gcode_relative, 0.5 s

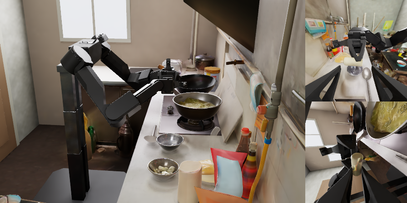R 467 -58 312, -8 96 -26, 3 -26 -97, 20. L 471 -17 316, 4 -99 -9, -100 -3 -3, 76. Camera 567 -1764 830, -10 93 -34, 99 11 0

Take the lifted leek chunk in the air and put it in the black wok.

T1 G91 G1 X0.0 Y0.0 Z0.0 A0.0 B0.0 C0.0 S15.9
T2 G91 G1 X5.9 Y-25.1 Z-3.3 A0.0 B-0.1 C-1.3 S77.2
